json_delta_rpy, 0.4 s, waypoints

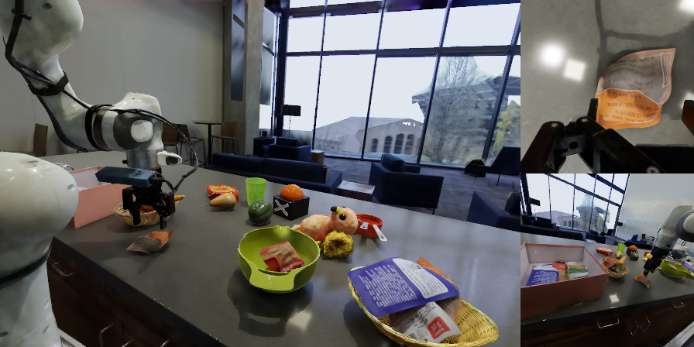R 340 86 67, 0 0 -100, -18 98 0, 80. Camera -127 -444 382, 89 39 -23, 41 -91 4

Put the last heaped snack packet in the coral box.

{"arm": {"position": {"x": 3.3, "y": -0.5, "z": -58.6}, "rotation": {"roll": -0.3, "pitch": 0.3, "yaw": -1.8}}}
